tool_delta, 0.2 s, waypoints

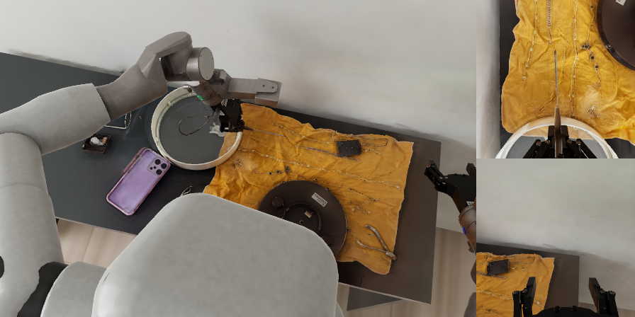R 427 844 310, 7 57 82, 100 0 -9, 70. L 3 947 450, 37 93 -8, -20 0 -98, 8. Camera 1023, 0 93 36, 100 0 0

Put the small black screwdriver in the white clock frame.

R500500500 L468500487501499497492
